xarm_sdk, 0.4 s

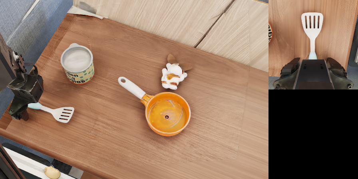R 180 186 16, 0 0 -100, -100 -9 0, 56. Camera 11 -125 633, 41 19 -89, 42 -91 0
arm.set_servo_cartesian([180.2, 185.6, 16.4, 180.0, -0.2, -84.7])
arm.set_gripper_position(850)

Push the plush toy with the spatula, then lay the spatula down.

arm.set_servo_cartesian([180.5, 186.2, 12.3, 180.1, -0.1, -84.7])
arm.set_gripper_position(0)
